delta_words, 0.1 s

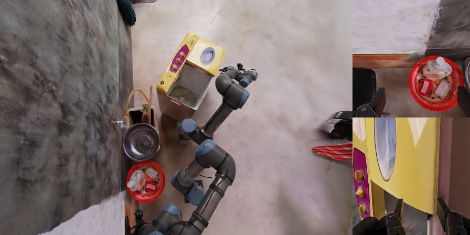R 421 1428 813, -78 47 40, 42 88 -21, 45. L -228 1057 -333, -48 88 -4, -10 -1 100, 88. Camera 2259, 0 97 25, 100 0 0

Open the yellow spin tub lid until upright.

R left 3 down 11 away 1 tipaway 0 open 1
